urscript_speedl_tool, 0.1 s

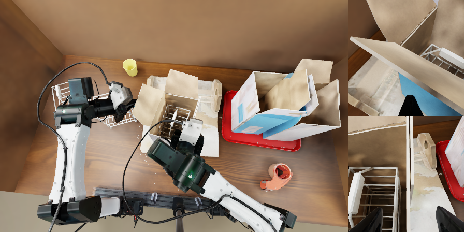R 56 611 148, 23 62 75, 96 -1 -29, 50. L -136 586 248, 82 46 35, 39 0 -92, 0. Camera 924, 0 95 32, 100 0 0

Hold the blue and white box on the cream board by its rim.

speedl(in_tool([-0.013, -0.003, 0.035, -0.02, -0.15, 0.00]), a=5) # right
rq_move(158) # right
speedl(in_tool([0.000, 0.000, 0.000, 0.00, 0.00, 0.00]), a=5) # left
rq_move(255) # left
